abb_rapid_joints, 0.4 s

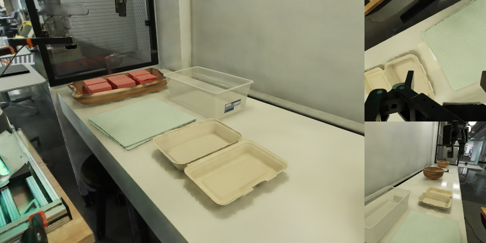R joints -11 -25 8 -134 -2 102 28, 384 -35 373, -14 -8 -99, 52 84 -14, 88. Camera 25 -689 409, 58 68 -45, 75 -66 -5
MoveAbsJ [-11.3,-25.0,8.2,-134.1,-2.1,102.1,28.4], vmax, fine, tool0;
g_MoveTo 88.4;

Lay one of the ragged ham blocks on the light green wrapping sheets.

MoveAbsJ [-16.1,-5.2,20.8,-126.4,-8.5,114.0,57.8], vmax, fine, tool0;
